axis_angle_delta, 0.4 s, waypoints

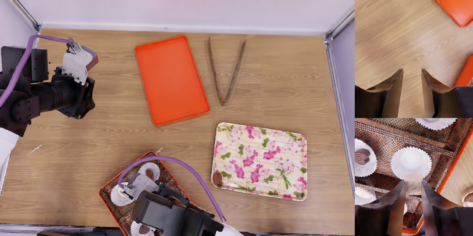R 129 26 91, 22 35 -91, 84 -54 0, 23. L 381 244 197, 50 -28 -82, -49 -87 -1, 29. Camera 171 3 752, 29 1 -96, 3 -100 0

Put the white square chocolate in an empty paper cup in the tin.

right position: -0.1 0.4 -0.2; rotation: 0.13 0.37 0.92 0.7; gripper: 1.8
left position: 0.1 0.0 0.0; rotation: 0.82 0.11 0.56 0.2; gripper: 2.8
